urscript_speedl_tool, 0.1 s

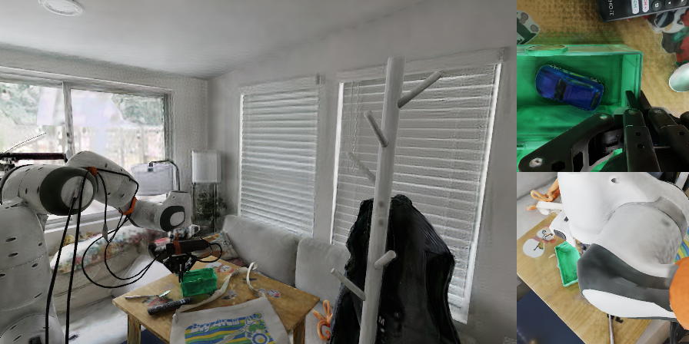R -286 562 1025, 0 100 0, -93 0 -38, 4. Camera 618, 0 13 99, 100 -3 0

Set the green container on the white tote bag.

speedl(in_tool([0.001, 0.001, -0.049, 0.00, 0.00, 0.00]), a=5)
rq_move(255)
